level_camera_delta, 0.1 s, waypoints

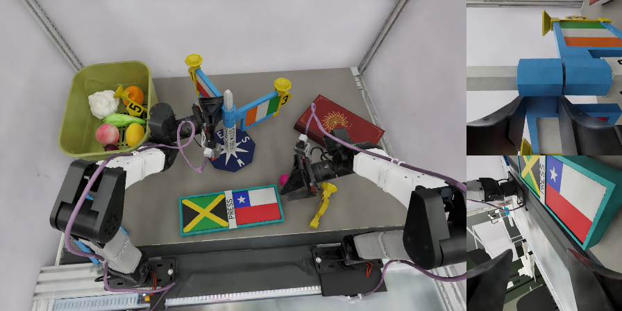R 152 691 224, -88 45 -12, 45 89 6, 70. L -36 583 459, 93 2 38, -1 100 -3, 38. Camera 816, -1 89 45, 100 1 0

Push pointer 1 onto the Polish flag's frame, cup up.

R499499500501500500501 L501503500503500499462
